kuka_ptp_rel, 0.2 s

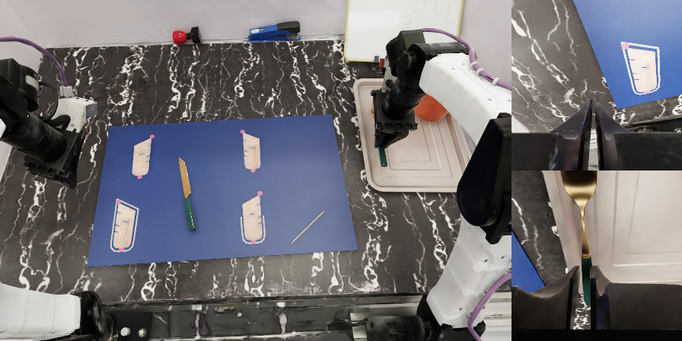R joints 4 119 97 -58 2 7, 403 -277 57, 16 -3 -99, -5 -100 2, 12. L joints 13 90 74 -65 4 27, 267 369 120, 15 -5 -99, -26 -97 1, 0. Camera 2 -1 702, 44 2 -90, 2 -100 -1

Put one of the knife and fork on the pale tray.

R: PTP_REL {A1 -0.69, A2 0.76, A3 -1.12, A4 1.79, A5 -0.17, A6 -1.12}
R: GRIP(0.0)
